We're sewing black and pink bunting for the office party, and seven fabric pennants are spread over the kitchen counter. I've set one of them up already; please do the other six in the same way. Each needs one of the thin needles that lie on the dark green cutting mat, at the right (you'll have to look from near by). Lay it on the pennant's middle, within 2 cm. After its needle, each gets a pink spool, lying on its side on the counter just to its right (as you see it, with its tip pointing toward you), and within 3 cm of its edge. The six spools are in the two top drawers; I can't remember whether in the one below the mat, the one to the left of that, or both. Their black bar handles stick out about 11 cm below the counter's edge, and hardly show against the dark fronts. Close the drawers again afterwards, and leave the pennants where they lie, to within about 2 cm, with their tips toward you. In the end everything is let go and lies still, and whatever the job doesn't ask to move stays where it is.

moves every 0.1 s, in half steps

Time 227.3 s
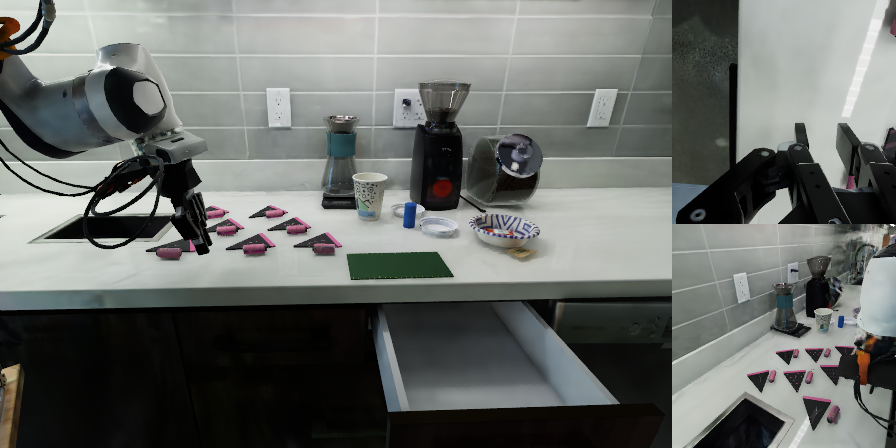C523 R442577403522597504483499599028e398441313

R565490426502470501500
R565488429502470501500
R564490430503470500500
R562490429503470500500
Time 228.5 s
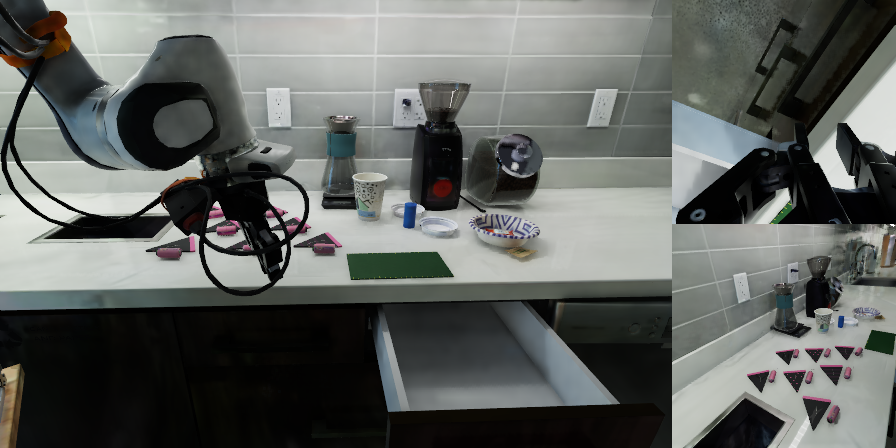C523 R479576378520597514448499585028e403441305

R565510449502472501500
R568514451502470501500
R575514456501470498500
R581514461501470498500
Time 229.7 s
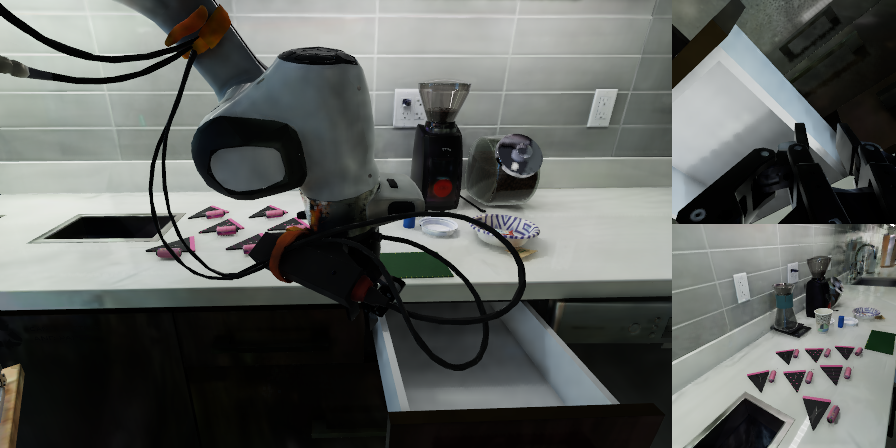C523 R515581354516596522420499560028e417447316

R582514473503470502500
R581514475504470501500
R582514476504470501500
R582514476506470502500
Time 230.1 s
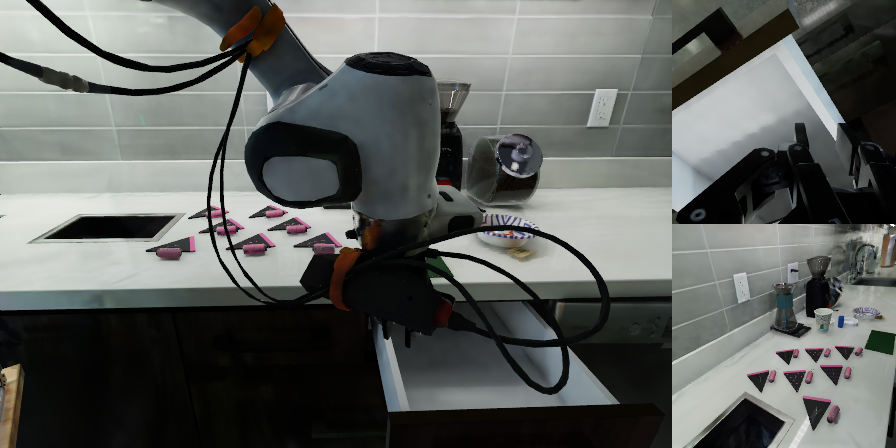C523 R527583347513597523413500550028e425451318

R584514477506470502500
R585512479507470500500
R588512478507470500500
R587512480508470499500
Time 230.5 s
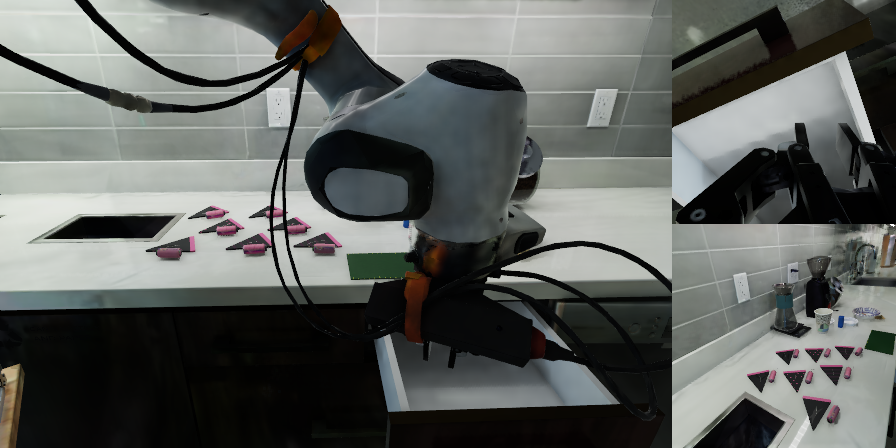C523 R539585340509597524408499539028e434457318

R589512481508470499500
R589510481510470500500
R590510482510470500500
R588514478510470500500
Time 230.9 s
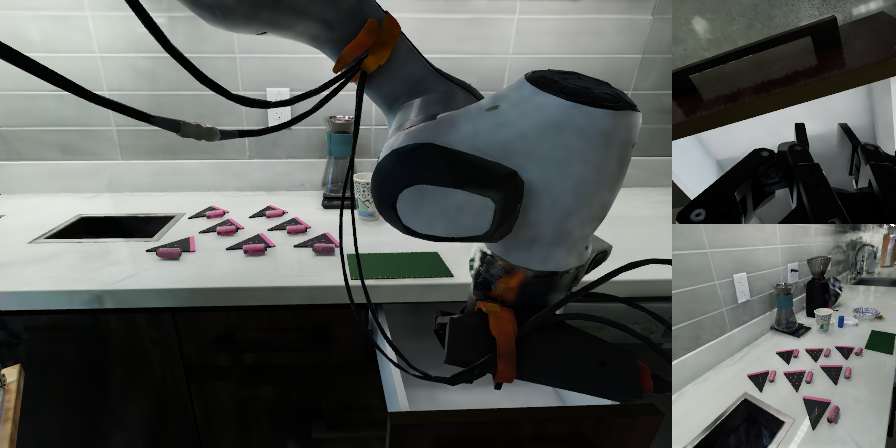C523 R551587333506597525404499528028e444464317

R586520474508470499500
R582524473508470499500
R567536467508468499500
R553548462508468499500
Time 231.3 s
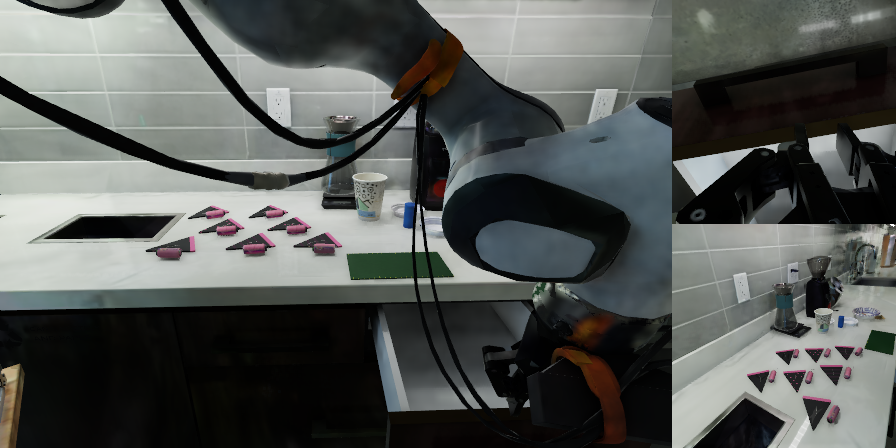C523 R561592325503596527401499516028e453473314

R540552460508468499500
R528558459508470499500
R520560460508470499500
R516558462508472499500
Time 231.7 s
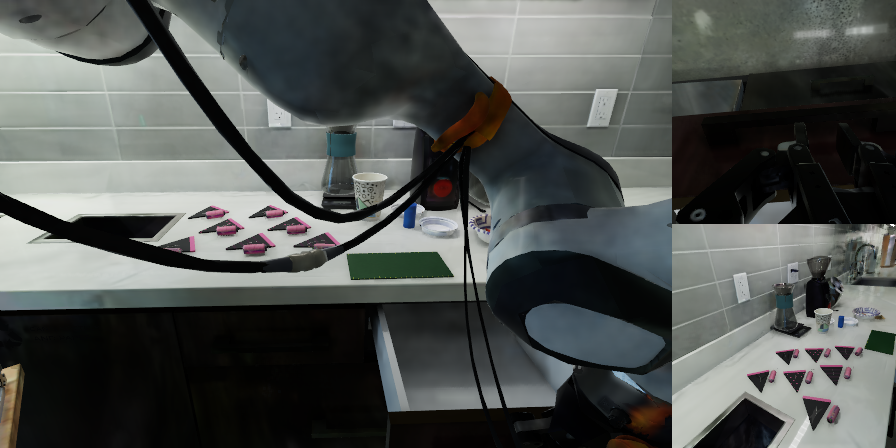C523 R563601316500596528400498506028e459481309

R513564472508478499500
R513568480507484498500
R512570487507488498500
R514562525508490496500
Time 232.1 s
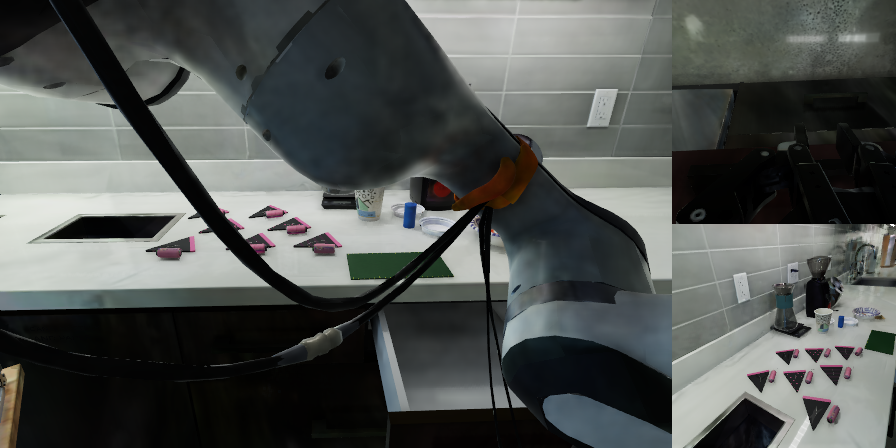C523 R563614308497596528400497499028e463490306

R515554561506492495500
R517538575508494493500
R517518575508494493500
R516500562506496495500
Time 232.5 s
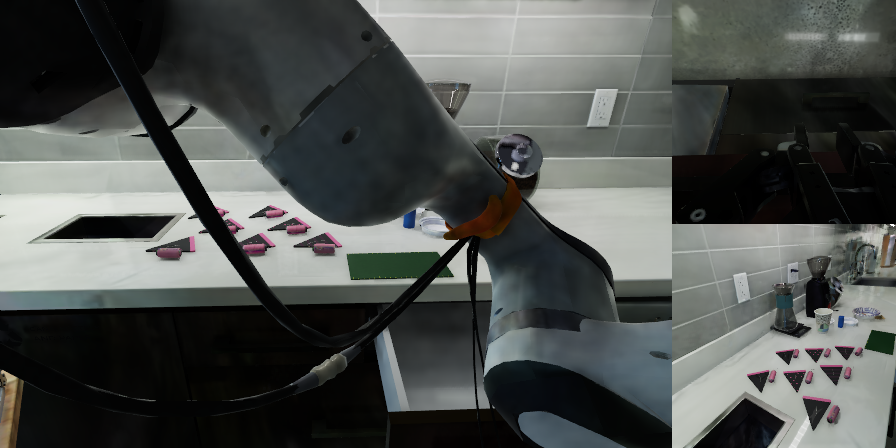C523 R563622315496596529400497496028e465495307

R515490553506498495500
R515486551506500495500
R514488552505502496500
R511488556505502496500
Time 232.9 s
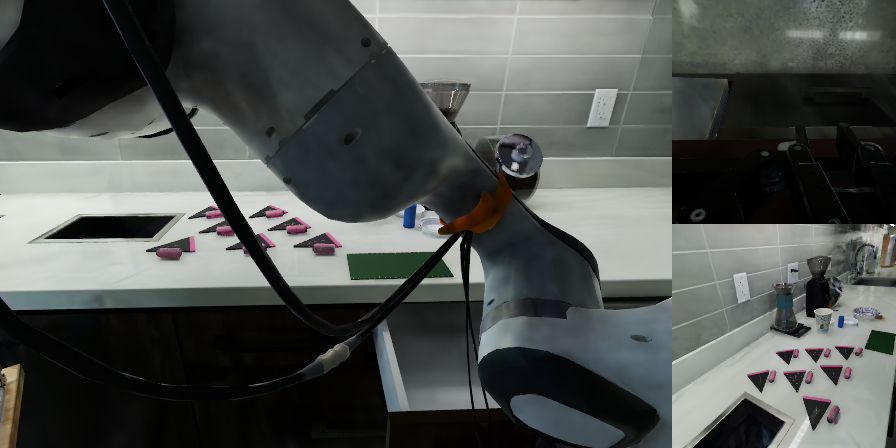C523 R563622320496596529400498495028e465495309

R510488564505502496500
R508490573505502496500
R508488598505502496500
R505488618505500496500
